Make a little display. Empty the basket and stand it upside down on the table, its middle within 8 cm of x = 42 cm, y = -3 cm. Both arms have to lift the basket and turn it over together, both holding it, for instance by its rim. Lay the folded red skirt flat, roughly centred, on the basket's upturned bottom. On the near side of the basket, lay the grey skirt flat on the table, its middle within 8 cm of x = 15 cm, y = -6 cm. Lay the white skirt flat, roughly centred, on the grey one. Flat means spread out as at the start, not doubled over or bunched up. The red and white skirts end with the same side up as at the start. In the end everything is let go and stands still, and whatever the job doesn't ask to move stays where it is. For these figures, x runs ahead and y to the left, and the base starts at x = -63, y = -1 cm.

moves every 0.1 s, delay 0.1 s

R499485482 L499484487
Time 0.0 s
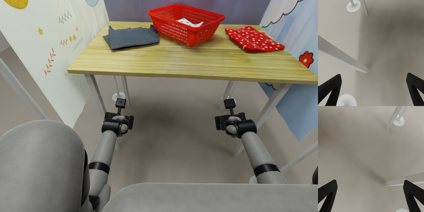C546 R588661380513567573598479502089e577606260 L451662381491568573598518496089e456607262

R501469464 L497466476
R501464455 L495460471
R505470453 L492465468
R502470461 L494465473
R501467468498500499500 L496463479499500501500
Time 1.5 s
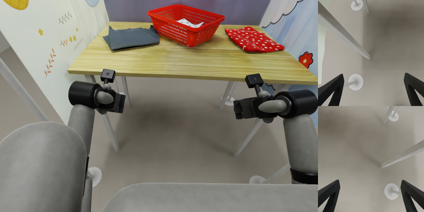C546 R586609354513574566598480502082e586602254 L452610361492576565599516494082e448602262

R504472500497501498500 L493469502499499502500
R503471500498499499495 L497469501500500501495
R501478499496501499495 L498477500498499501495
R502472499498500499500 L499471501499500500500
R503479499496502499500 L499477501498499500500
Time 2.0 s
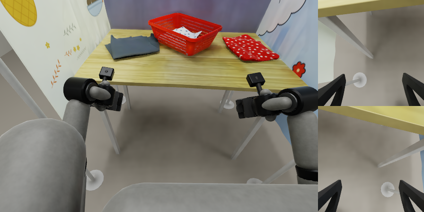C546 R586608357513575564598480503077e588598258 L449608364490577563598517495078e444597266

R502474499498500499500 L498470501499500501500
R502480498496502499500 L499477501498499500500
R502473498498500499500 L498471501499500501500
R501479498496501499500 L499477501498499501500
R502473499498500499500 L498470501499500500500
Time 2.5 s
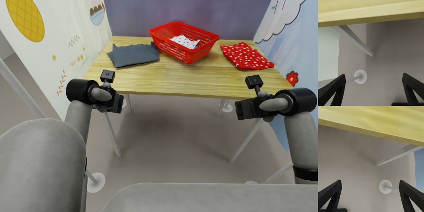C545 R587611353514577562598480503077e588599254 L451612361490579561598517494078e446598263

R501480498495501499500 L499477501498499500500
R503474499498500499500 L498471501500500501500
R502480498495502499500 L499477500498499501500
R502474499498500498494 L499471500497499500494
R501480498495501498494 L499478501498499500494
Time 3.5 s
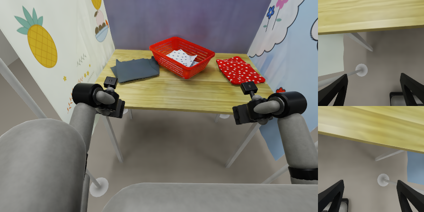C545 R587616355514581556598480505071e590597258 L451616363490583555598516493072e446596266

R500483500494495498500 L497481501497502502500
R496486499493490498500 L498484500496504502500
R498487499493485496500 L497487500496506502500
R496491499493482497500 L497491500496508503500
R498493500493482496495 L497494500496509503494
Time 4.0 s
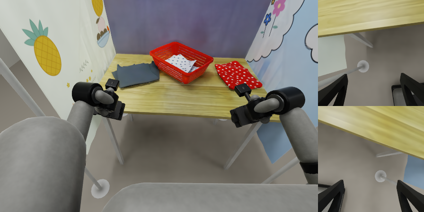C547 R581628351505587550594479527071e598596257 L448629358492586550597518484072e438602263

R498496499493482496495e536452511 L498497500496509502494
R497495500494482496500 L497497500496508502500
R499495501494482495500 L497496500496508502500
R499493502495482494500 L498496500496509502500
R499491503496483493500 L498496500497509502500
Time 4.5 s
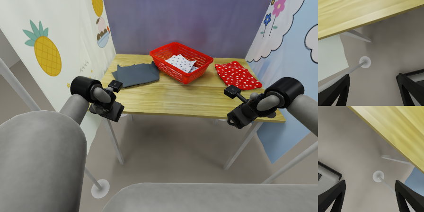C547 R575629350493592538578481560066e612575263 L449630356498590543593518467066e428593265

R496490503497483493500e507450516 L497497499497508503500e484478504
R495491503497482493500e503455515 L497497499496508503500e485476505
R497488505497482492495 L496497499497508504495
R495488506498483492495 L495495501498508504495
R490490503498483493500 L495496500497509504500
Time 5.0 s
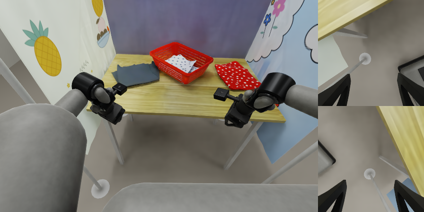C546 R572617353493596529552479583061e616546273 L454621358502594535586517451061e423571272

R489491503497482494500 L495496500497508504500
R487491503498482494500 L494494500498508504500
R488490504500483492500 L496496500498508504500e490464507
R485492502499482492500 L495497499498508505500e492464508
R484492503499482493500 L493493501499508505500
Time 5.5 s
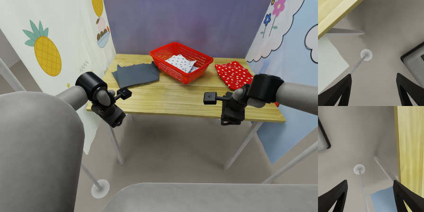C546 R563616352495597522520480596061e613539278 L455624354502596527576517437061e419558275

R485491504501483493495 L495493502499508504495
R485492502500483492495 L496496500498508504495
R484493501500482492500 L497497499498508504500
R483492503501482492500 L496495499498508504500
R482492503502482493500 L496496499499508505500
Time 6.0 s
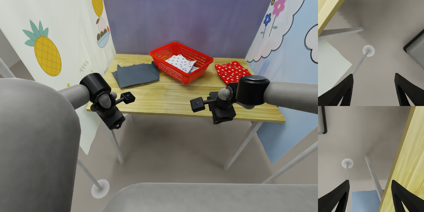C546 R553614352499598521485479597056e609534283 L456624352500598522564517425057e418549277

R482493502502482493500 L496496499499508505500
R482493501503483492500 L498498498498508504500
R481493501503483492500 L497497499499508505500
R481493502503484494495 L497496500500508505495
R486493503503487494495 L498497500499507503495
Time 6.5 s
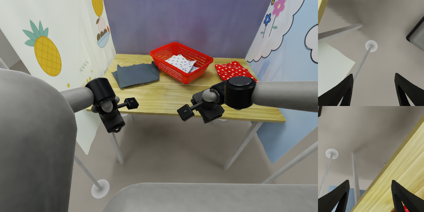C546 R541612352502597525453478585054e605532287 L456626349496598519550518415055e418544279

R491495502503489495500 L497496501500505503500
R497497502502494497500 L496495502501502502500
R500497503501496497500 L498496501500502501500
R499497503501496496500 L498497501500503502500e501490502
R497496502502495496500 L498496501500503502500
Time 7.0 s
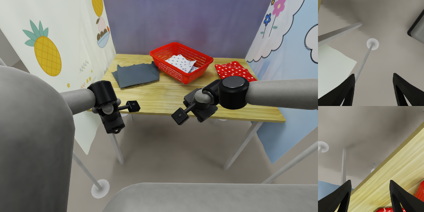C546 R536611352503596528441479578051e603531289 L456627347494598517544517412052e419542279

R497497501502495497500 L497495503501502502500
R498497501501495497500 L500495504501503501500
R498497502501495497500 L500497502500503501500
R500497503501496497500 L500497502
R504498502 L500496504
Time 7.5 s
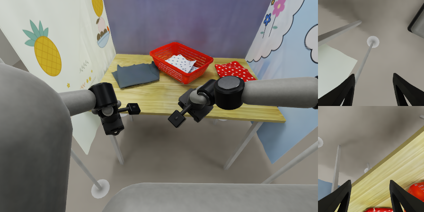C546 R532610352502595530433479571051e601530290 L456627347493598516541518411052e419540280

R506498502 L500496504
R506498502 L499496503
R506499502 L499496503
R506499502 L499497502
R505499502 L499498501
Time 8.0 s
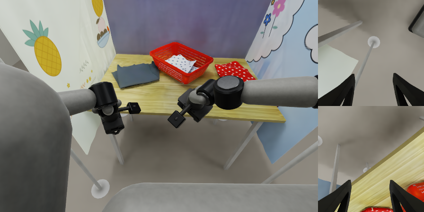C546 R532610352503595530432479571051e601530291 L456626348493598517541518411052e419540280

R503498501 L499498500
R502499501 L499499500
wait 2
B505499500
B510499499
B515498499
B518498499
B519497499
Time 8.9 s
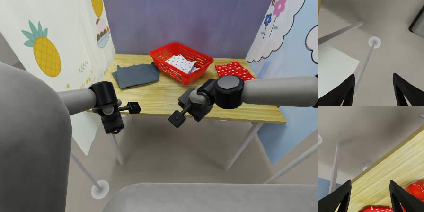C546 R530618352503595531432480570051e599537291 L454634347493598517541518411052e417547279

B519497499
B519497498
B519497498
B519497498
B519497498
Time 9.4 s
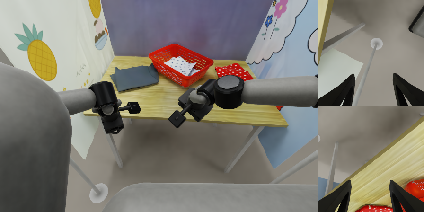C545 R529614350503595531432480571051e597534288 L452630345493598517541519411052e415544277

B519497498
B519497498
B519497498
B519497499
B519497499
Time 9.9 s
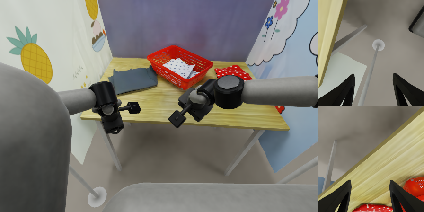C545 R531613352504595531433480571051e598532289 L454629348493598517540519410052e416542281

B519497498
B519497498
B519497498
B518497498
B518497499
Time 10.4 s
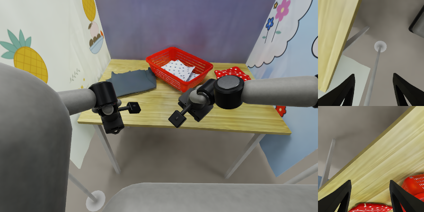C545 R531614353503595531432480570051e599533291 L454629348493598517541519411052e417543280

B518497499
B519497498
B519497498
B519497498
B519497498
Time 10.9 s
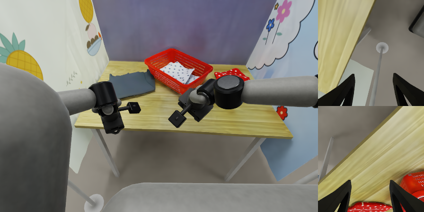C546 R533615351504595531433480571051e600534289 L456631347493598517540519410052e419544279

B519497498
B519497498
B519497499
B519497499
B519497498
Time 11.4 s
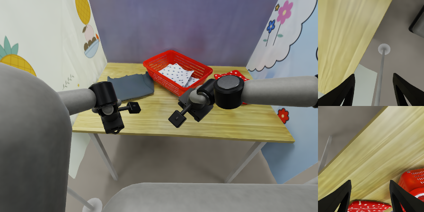C546 R531615352504595531432480571051e599534290 L455630348493598517541519410052e418544280

B519497498
B519497498
B519497498
B519497498
B519497498
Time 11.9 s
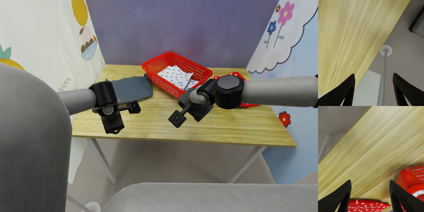C546 R533615353504595531432480571051e601534291 L457631349493598517541519411052e420544281

B519497498
B519497499
B519497499
B519497498
B519497498
